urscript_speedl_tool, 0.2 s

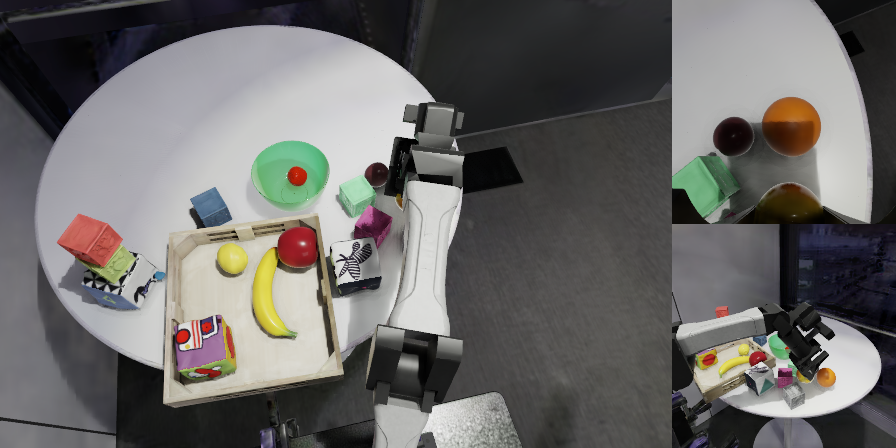R 138 681 439, 8 81 58, 98 3 -18, 53. Camera 766, 0 88 48, 100 0 0

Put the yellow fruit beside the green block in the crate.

speedl(in_tool([0.002, -0.141, -0.162, 0.06, -0.07, -0.10]), a=5)
rq_move(94)
